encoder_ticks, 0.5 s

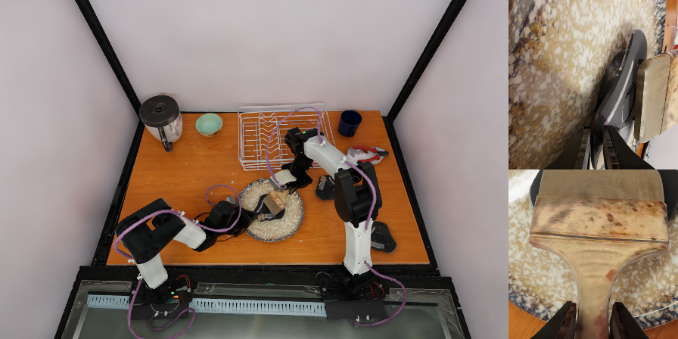R joints 20 117 94 -73 -16 -101, 325 -129 77, -20 22 -96, 85 52 -5, 18. L joints -47 101 24 45 9 -84, 246 2 24, 45 -72 -52, 28 -44 85, 7. Camera -155 -12 967, 54 1 -84, -1 -100 -2
2272,3382,3118,1220,1868,902,18,1508,3198,2324,2559,2154,1087,7

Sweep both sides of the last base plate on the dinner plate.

2274,3358,3062,1272,1888,908,0,1508,3202,2321,2581,2154,1086,4
